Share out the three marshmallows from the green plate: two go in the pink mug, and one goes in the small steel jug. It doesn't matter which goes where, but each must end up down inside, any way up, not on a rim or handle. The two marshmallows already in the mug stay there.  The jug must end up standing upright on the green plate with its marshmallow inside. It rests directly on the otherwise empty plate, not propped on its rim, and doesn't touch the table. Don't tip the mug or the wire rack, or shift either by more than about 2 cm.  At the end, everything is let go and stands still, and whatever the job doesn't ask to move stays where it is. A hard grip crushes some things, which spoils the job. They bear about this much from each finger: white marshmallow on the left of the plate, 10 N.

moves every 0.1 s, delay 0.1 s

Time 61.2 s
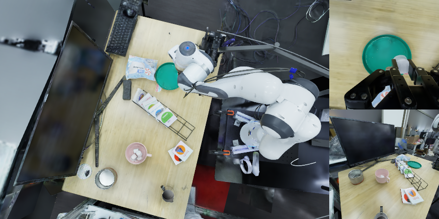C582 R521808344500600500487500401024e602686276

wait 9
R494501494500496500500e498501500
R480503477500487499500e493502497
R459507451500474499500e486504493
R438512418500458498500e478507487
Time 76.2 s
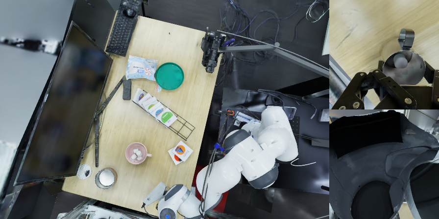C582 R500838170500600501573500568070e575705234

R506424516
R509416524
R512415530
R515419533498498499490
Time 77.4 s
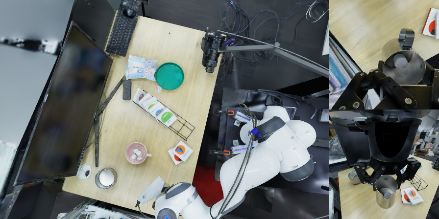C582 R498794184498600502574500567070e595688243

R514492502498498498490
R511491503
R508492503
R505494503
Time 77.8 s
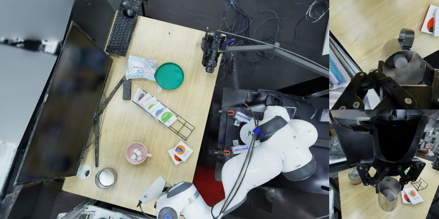C582 R501793184500600500573500568070e597687244

R503498501
hold
R499502499
R498502499
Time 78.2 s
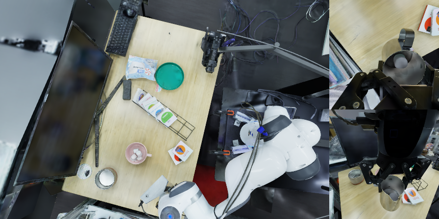C582 R502791185500600500573500568070e599686244

R497502499
R497501499
R497501498
R498501498
R498501498
R498501498
R498501498
R498501498
R497501498
R497500498
R498500498
hold
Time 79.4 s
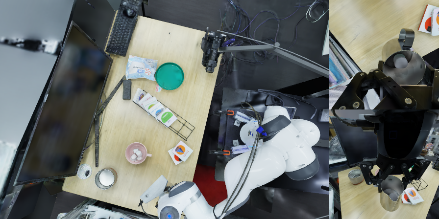C582 R502792185500600500573499568070e598686244

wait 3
R493501511500503500490e499500502
R476505544499513500490e494501509
R453511594499527500490e487503520
R436518653498542499490e480506533
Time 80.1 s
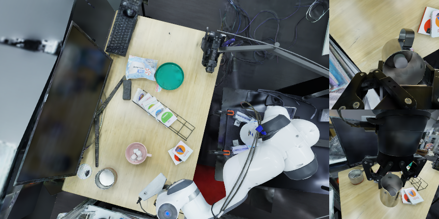C582 R499792190501600500577499564070e597686246

R449517626498534500490e483505527
R455521657498542500490e482508535
R475515599498529500490e488506523
R483517643499540501490e489507533
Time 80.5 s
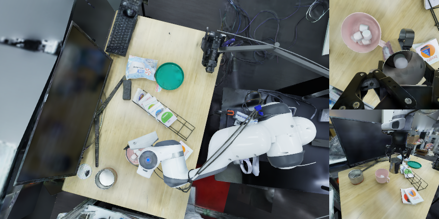C582 R483797236502600499595499530070e593688255

R490512601499530501490e494504524
R504516654500542501490e495506536
R506512610500532501490e497505526
R524515651500542501490e499506537
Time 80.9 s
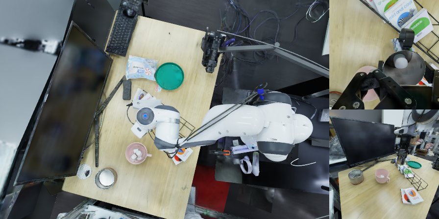C582 R482802277502600499600498495070e590690264

R520511604500531502490e500505526
R540514634501538502490e503506533
R557515643501541501490e506506536
R546511608501532501490e505505528
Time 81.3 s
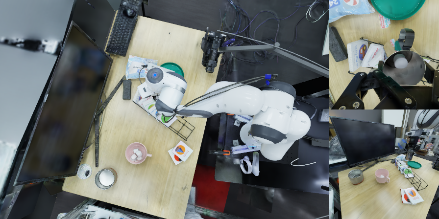C582 R492806318501600499591498460070e591691274

R549510597501529501490e506505526
R534507563501522502490e505504517
R518504535501515502490e503502509
R506502515501508501490
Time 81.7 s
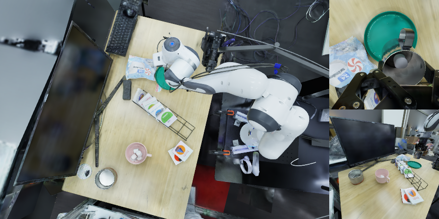C582 R508809349501600499577499436070e593692282

R498500503501505501490
R496500499501503501490
R497500500
hold
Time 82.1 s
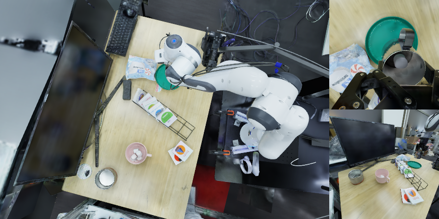C582 R508809351501600499574499433070e593693283

hold
hold
hold
hold
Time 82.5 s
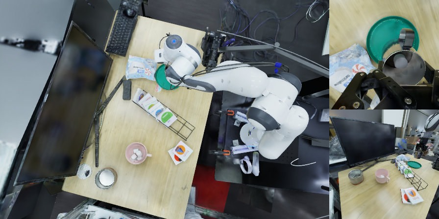C582 R508809351500600500573500432070e593693283

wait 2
R501508500
R501517500
R501529501
R501539500
R501544500
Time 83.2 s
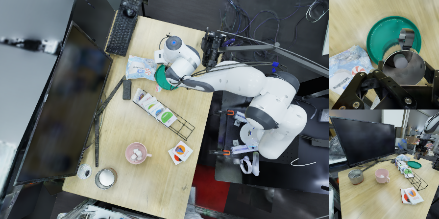C582 R508814351500600500573500432070e591694284

R500544499
R500531499
R499524498
R499520498
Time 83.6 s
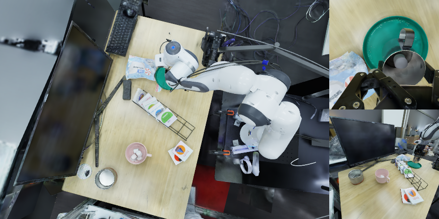C582 R508826352501600500573500431070e587699287

R499513498
R499512497
R499512497
R499513497
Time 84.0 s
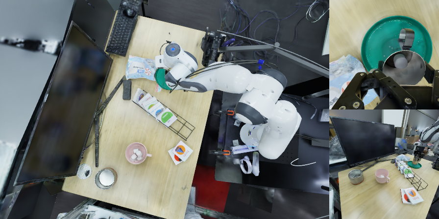C582 R508831352501600501573500431070e585701289

R499513497
R499510497
R499508496
R499508496
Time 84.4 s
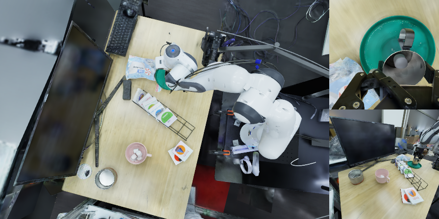C582 R508835352501600501572500431070e584702290

R499507496
R499508496
R500509495
R500508495
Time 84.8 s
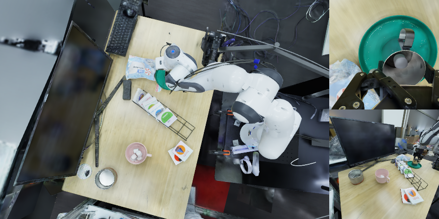C582 R508837352501600501572500431070e583703290

R500505495
R499502496
R499502496
R499502496
R500502496
R500501496
R501501497
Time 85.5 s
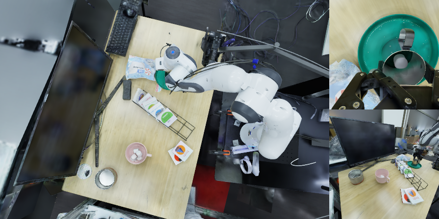C582 R508838352500600501572500431070e582704291

R501501497
R501501497
R502501498499500500519
R502501498499500500519
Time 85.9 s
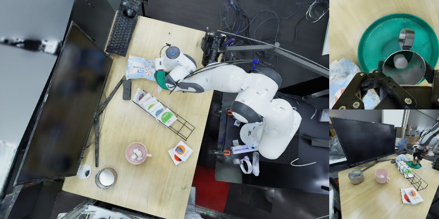C582 R508838351500600501573500432070e582704291

R502501498499500500519
R501500500500500500512
R500498504
R500497505
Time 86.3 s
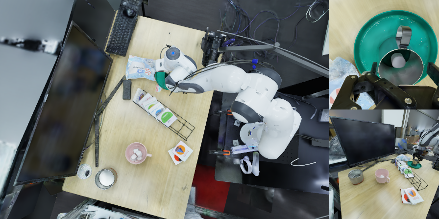C582 R508839350500600499573499432088e582704291

R500497504
R500497503
R499497502
R499497501
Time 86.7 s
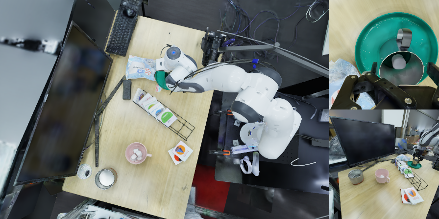C582 R509839351500600500573500431088e583704291

R499497501
R500498500
R500490500
R501482500
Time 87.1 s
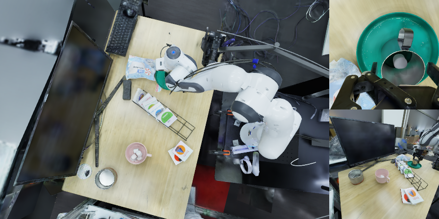C582 R508839351499600500573500432088e583703291

R502468499
R503457498
R504453498
R506455498
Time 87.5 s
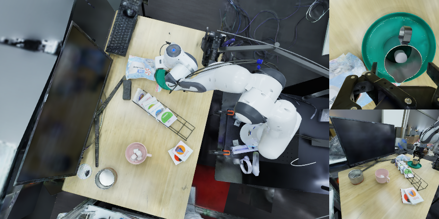C582 R507831351498600500573501432088e585701289

R507470498
R508485499
R508497499
R508503499500500497500
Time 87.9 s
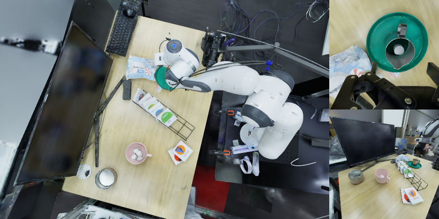C582 R506820351498600500573502432088e589696286

R507504500
R504503500
R502501500
hold
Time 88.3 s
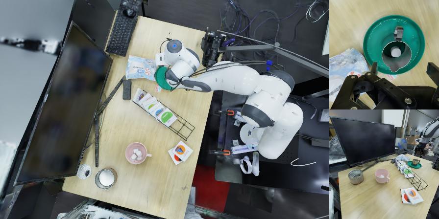C582 R508821351500600500573500432088e589696286

hold
hold
hold
hold
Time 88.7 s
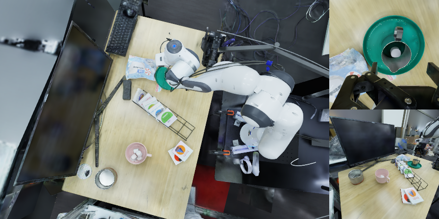C582 R508821351500600500574500432088e589696286

hold
hold
hold
hold
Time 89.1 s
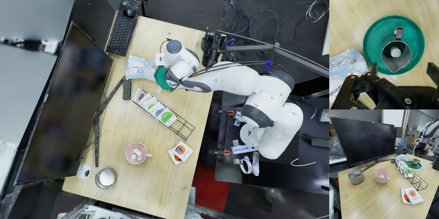C582 R508821351500600500573500432088e589696286

hold
hold
hold
hold
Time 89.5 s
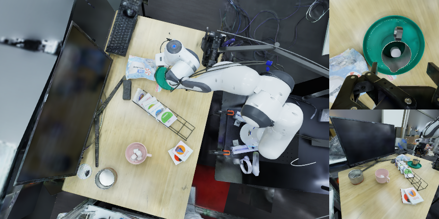C582 R508821351500600500573500432088e589696286

hold
hold
hold
hold
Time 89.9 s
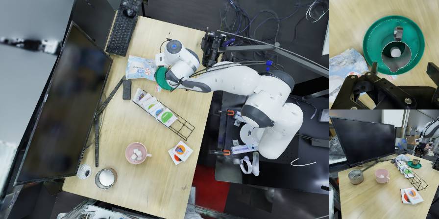C582 R508821351500600500573500432088e589696286

hold
hold
hold
hold
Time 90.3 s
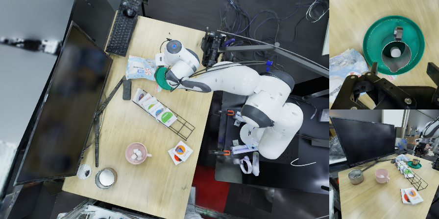C582 R508821351500600500573500432088e589696286

done
